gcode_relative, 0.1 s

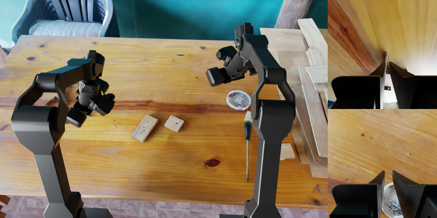R 537 -213 58, 31 14 -94, 39 -92 0, 14. L 387 289 38, 11 33 -94, -94 33 0, 7. Camera -115 -11 739, 60 3 -80, 5 -100 0

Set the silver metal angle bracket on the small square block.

T1 G91 G1 X0.0 Y0.0 Z0.0 A0.0 B0.0 C0.0 S14.0
T2 G91 G1 X0.5 Y0.0 Z-1.4 A0.0 B0.2 C0.0 S14.9
